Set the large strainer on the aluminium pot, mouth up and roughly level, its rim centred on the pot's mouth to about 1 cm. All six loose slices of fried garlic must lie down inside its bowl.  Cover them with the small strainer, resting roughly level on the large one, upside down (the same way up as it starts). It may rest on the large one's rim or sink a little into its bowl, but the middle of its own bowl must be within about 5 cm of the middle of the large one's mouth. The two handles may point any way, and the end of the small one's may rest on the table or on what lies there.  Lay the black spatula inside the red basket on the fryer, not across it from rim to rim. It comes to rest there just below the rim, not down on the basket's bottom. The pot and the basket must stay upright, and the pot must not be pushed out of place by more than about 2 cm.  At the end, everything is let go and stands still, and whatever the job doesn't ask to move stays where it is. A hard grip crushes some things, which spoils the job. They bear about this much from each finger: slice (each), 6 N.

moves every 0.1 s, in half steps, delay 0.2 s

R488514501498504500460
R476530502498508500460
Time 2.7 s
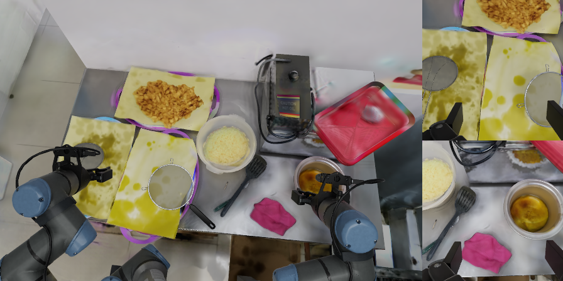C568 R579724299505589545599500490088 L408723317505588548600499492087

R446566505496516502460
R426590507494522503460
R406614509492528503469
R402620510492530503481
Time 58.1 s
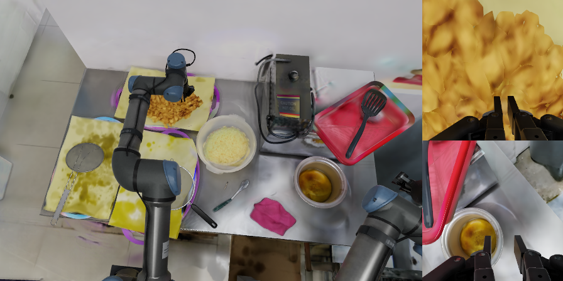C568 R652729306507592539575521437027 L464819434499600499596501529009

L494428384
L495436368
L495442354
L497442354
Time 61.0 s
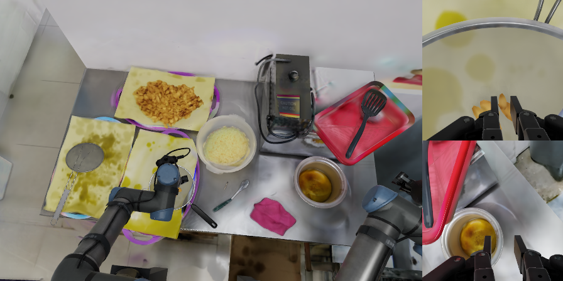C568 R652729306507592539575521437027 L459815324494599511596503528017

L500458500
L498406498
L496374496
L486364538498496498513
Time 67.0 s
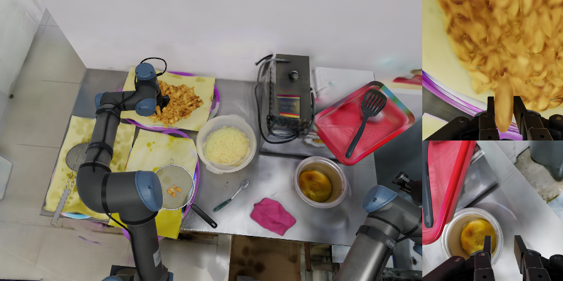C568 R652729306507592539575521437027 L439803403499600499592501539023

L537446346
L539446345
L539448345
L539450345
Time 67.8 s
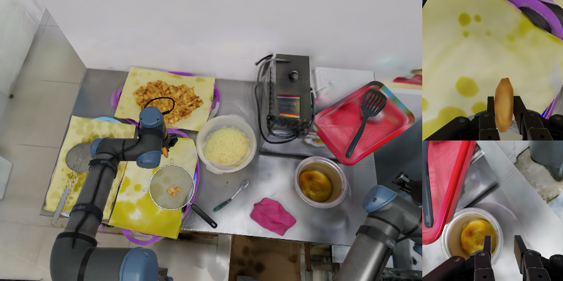C568 R652729306507592539575521437027 L451787351499600500592501539023

L539546365515500507500
L531588390513500505500
L521630434
L514636456
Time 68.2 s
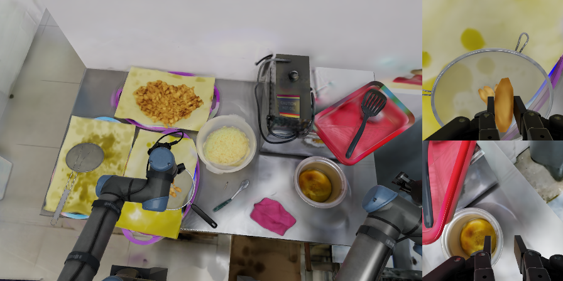C568 R652729306507592539575521437027 L459790324495599509592501539023

L508610481
L505580485
L503534494
L500516496
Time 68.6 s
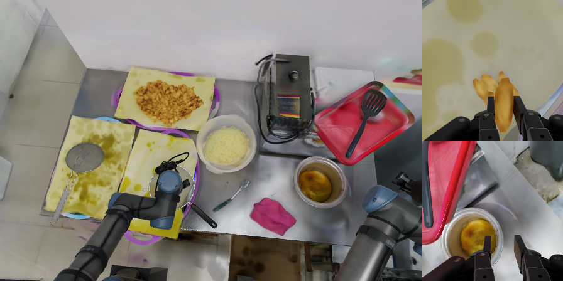C568 R652729306507592539575521437027 L461812317494599511592501539023

hold
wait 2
L500498500500502500507
L500498500500500500507
L500500500500500500507
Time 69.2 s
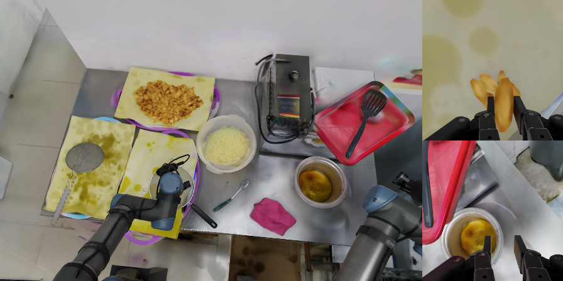C568 R652729306507592539575521437027 L461815316494599511592501539023

hold
L502482500502498502500
L502466498504496502500
L505424493513488505500
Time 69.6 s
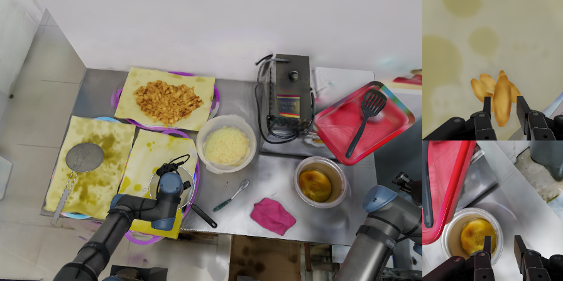C568 R652729306507592539575521437027 L461815316494599511592501539030

L507394491519482506500
L537388466529470513512
L562404441536464515512
L594456414538460516511
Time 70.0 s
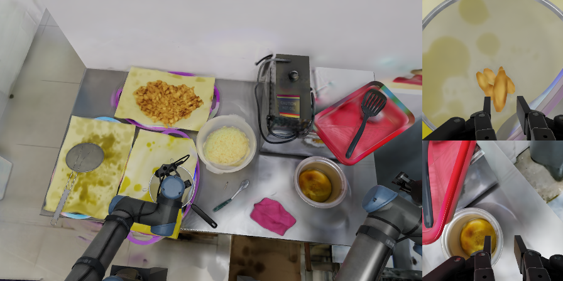C568 R652729306507592539575521437027 L463799314488597521587501549030

L601492407536462515500
L600536414531466513500
L591548423529470513500
L561550448521480510500
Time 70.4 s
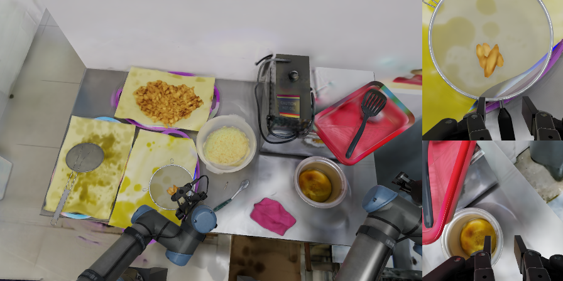C568 R652729306507592539575521437027 L478794300473590536575496566041

L543540466515486507500
L517522486504494502500
L509510493
hold
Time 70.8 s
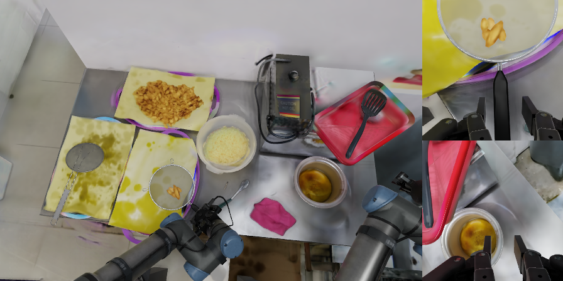C568 R652729306507592539575521437027 L489802291464583543567491574041

hold
hold
L497510506
L491522513
L480546520
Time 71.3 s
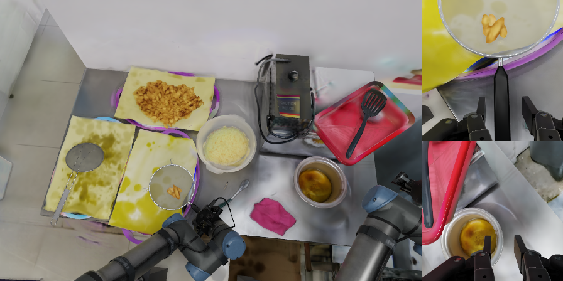C568 R652729306507592539575521437027 L489803291464583542566491574041

L474560525
L476556522
L482544520
L489522509
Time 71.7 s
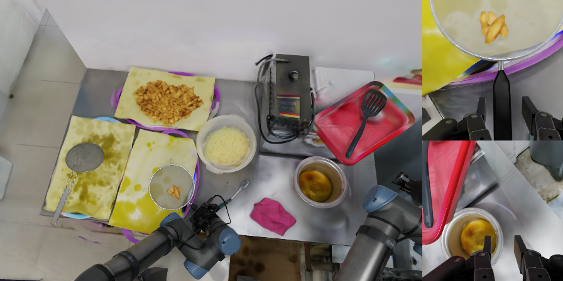C568 R652729306507592539575521437027 L486811295464583542566491575041

L494512503
hold
hold
L500502498500500502460
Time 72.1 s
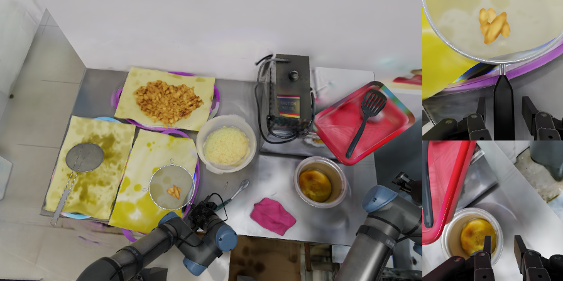C568 R652729306507592539575521437027 L484814296464583542566491575041

L500502498500500502460
L498502500500500500460
L500500502500500500473
L500482500498500498476
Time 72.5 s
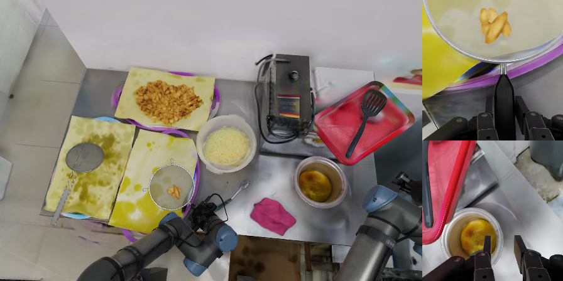C568 R652729306507592539575521437027 L484814296463583542566491575024

L502464496496498496476
L506440495491500493476
L512430495487502493490
L533412491483510494490
